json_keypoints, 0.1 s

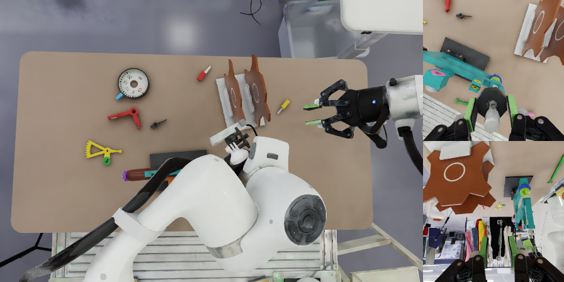R 598 -277 307, -6 75 -66, -100 -9 0, 27. L 481 -86 295, 22 15 -96, 57 -82 0, 41. Camera 476 10 1020, 8 -6 -99, 0 -100 6
{"right": {"points": [605.9, -367.1, 386.8, 621.8, -275.3, 307.5, 574.9, -279.4, 307.4]}, "left": {"points": [454.1, -104.8, 410.7, 498.3, -111.1, 295.2, 463.6, -61.5, 295.1]}}

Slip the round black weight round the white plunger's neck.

{"right": {"points": [606.1, -366.9, 386.7, 622.2, -275.2, 307.4, 574.8, -279.2, 307.2]}, "left": {"points": [446.4, -110.2, 410.7, 479.3, -100.1, 295.2, 467.5, -83.2, 295.2]}}
